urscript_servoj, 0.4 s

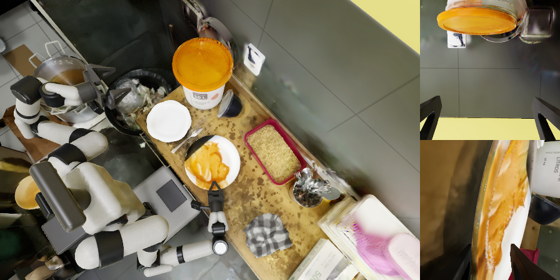R joints 34 20 36 -122 -46 -80 -42, 330 -184 30, 51 74 -44, 25 36 90, 35. L joints 35 68 126 -142 6 -66 -67, 277 248 438, 93 0 -37, 1 100 1, 89. Camera 253 -237 1101, 18 21 -96, 77 -63 1
servoj([0.5897, 0.3447, 0.6201, -2.1288, -0.8057, -1.4020, -0.7377]) # right
rq_move(155) # right
servoj([0.6066, 1.1839, 2.2077, -2.4819, 0.1125, -1.1508, -1.1710]) # left
rq_move(2) # left

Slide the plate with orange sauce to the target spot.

servoj([0.5873, 0.3368, 0.6229, -2.1150, -0.8312, -1.4173, -0.7192]) # right
rq_move(255) # right
servoj([0.6715, 0.9762, 2.1393, -2.5610, 0.0891, -1.1487, -1.0600]) # left
rq_move(138) # left
